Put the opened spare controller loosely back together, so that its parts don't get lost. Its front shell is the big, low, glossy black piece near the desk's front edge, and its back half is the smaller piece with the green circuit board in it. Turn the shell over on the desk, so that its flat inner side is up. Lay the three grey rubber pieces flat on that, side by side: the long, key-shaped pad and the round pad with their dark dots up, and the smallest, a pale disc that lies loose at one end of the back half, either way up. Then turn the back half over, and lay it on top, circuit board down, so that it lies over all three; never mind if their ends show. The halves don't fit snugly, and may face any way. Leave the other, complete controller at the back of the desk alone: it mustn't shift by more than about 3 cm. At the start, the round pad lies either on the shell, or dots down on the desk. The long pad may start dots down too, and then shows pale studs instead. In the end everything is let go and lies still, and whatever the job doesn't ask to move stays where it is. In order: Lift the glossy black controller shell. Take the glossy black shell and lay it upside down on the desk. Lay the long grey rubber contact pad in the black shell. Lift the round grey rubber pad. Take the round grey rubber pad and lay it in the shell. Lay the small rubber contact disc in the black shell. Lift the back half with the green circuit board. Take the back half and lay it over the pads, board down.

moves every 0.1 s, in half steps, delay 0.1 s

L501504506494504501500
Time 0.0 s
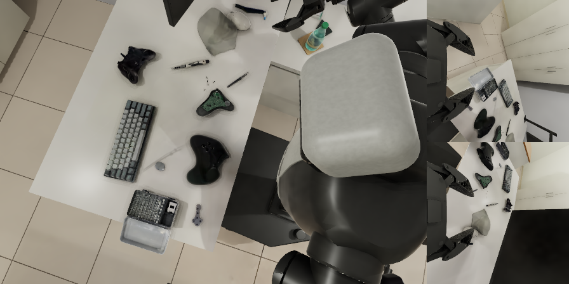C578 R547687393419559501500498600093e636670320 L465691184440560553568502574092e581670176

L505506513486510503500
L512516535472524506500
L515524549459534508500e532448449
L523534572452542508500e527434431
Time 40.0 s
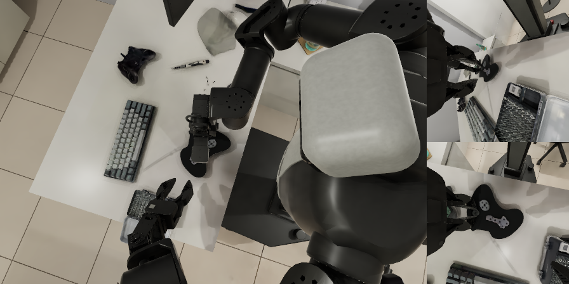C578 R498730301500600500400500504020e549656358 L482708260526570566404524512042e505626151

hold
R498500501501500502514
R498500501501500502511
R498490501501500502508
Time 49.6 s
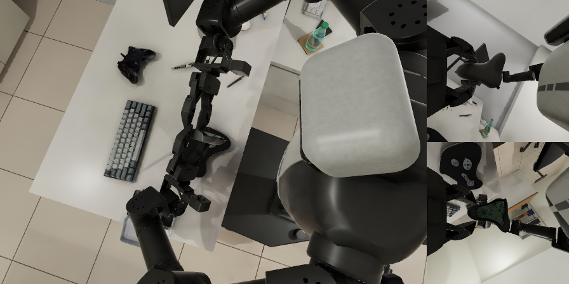C578 R489687293474520405447415497050e566638381 L495681299535461585561578510066e492656196

R500502500501500502519
R500502500501500502519
R501498506500500500517
R503496514500500500508
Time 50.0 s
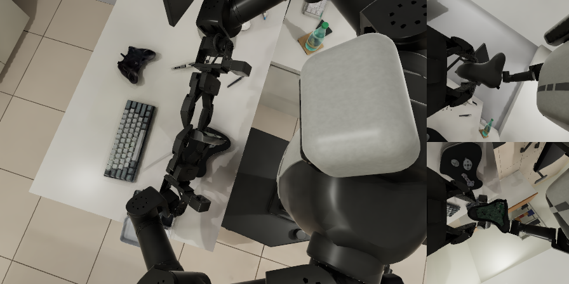C578 R490687293475520405447415496066e567638382 L495681299536461585561578510066e492656196

R509496534 L497502495
R512496548504500500500 L496504488
R519514565520502499500 L492514481491502500490
R530530573530504497500 L490520476482502500490e485472476
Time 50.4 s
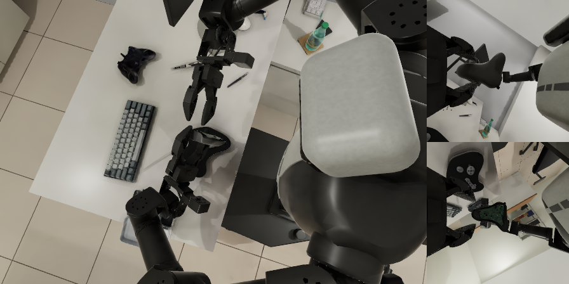C578 R493687302475525407446416492068e571635384 L495681297536462585562578508066e491654194

R543552581543506495500 L491528480464502501490e479452452
R554570584549504494500 L503534485450506500490
R553566578549504494500e573472518 L505538484444504498490
R547562570546504493500e567478512 L508542485444504496490
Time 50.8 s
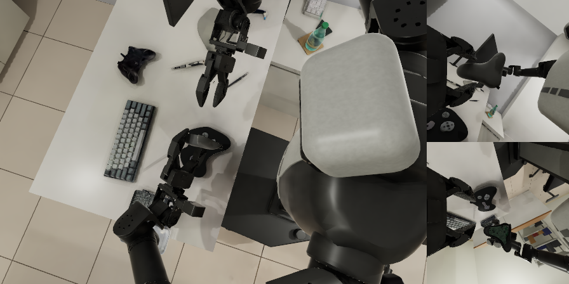C578 R503702320473557422442426466068e583627389 L492687295536491593562576483066e488644185

R533536544532502496500 L511542483444502496490
R519520524521502498500 L510544485444500496490
R507508510511500499500 L510542485444496496490
L509544486444494498490e510452456
